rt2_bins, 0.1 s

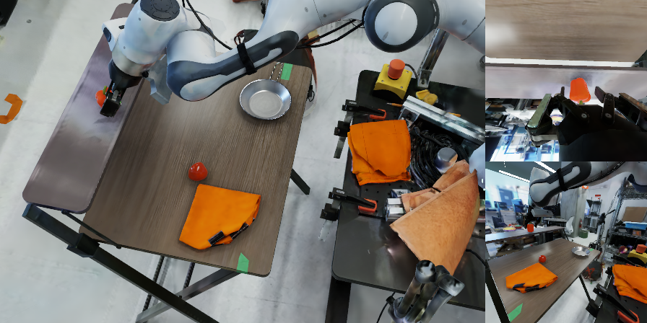R 897 86 167, 46 4 -89, -8 100 0, 76. Camera 402 798 1173, 13 -52 -84, -97 -25 0

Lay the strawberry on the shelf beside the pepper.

0 128 128 128 128 128 128 36
